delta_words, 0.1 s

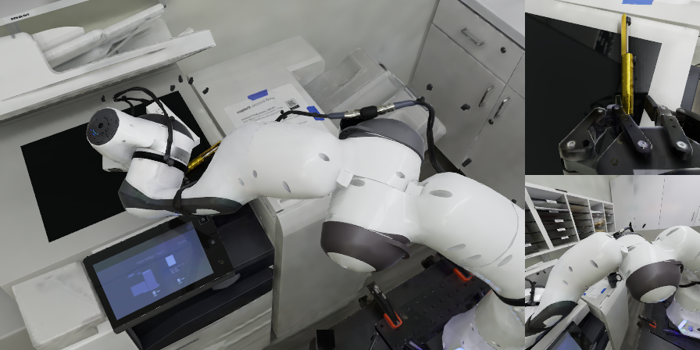R -204 930 660, 21 91 36, 69 12 -71, 40. Camera 955, 0 82 58, 100 0 0

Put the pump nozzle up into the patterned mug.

R left 6 down 15 away 5 tipnear 1 tipleft 1 close 1
